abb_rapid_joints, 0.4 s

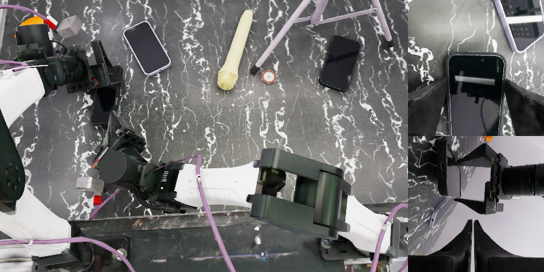R joints 75 131 84 23 33 -95, 277 224 95, 73 58 -36, 5 48 88, 2. L joints 6 106 61 -11 28 -6, 407 262 37, 53 -43 -73, -9 -89 45, 75. Camera -5 35 798, 32 -1 -95, -5 -100 -1
T_ROB_R: MoveAbsJ [74.6,131.4,83.6,23.1,33.1,-95.1], vmax, fine, tool0;
T_ROB_R: g_MoveTo 1.6;
T_ROB_L: MoveAbsJ [5.7,105.8,60.6,-11.4,28.3,-5.7], vmax, fine, tool0;
T_ROB_L: g_MoveTo 75.1;

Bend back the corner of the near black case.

T_ROB_R: MoveAbsJ [73.8,135.5,87.9,22.7,33.7,-95.5], vmax, fine, tool0;
T_ROB_R: g_MoveTo 1.4;
T_ROB_L: MoveAbsJ [5.7,106.3,59.4,-8.5,31.2,-4.4], vmax, fine, tool0;
T_ROB_L: g_MoveTo 34.5;
